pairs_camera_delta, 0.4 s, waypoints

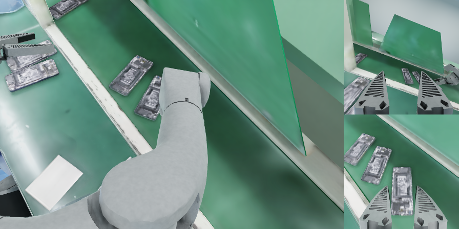R 32 32 949, 5 20 98, 99 13 -8, 94. L -363 -200 870, 74 -25 62, 67 40 -63, 119. Camera 834, 0 -53 -85

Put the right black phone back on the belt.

R: position x=-2 y=-2 z=-23 rotation rx=-0.1 ry=-0.1 rz=-0.4 grip=+1 | L: grip=+1
